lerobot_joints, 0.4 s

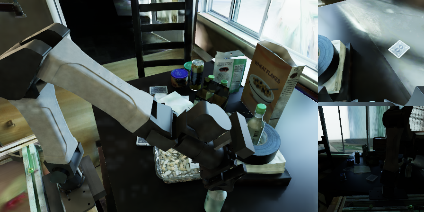R joints -38 92 51 3 1 0, 328 -255 156, 62 -49 -62, -62 -79 0, 46. Camera 56 -397 634, 39 64 -66, 84 -54 -2
{"j1.pos": -37.7, "j2.pos": 91.5, "j3.pos": 50.6, "j4.pos": 2.6, "j5.pos": 0.5, "j6.pos": -0.2, "grip.pos": 62}

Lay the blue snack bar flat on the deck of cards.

{"j1.pos": -37.6, "j2.pos": 83.6, "j3.pos": 48.5, "j4.pos": -4.5, "j5.pos": 0.5, "j6.pos": 0.0, "grip.pos": 63}
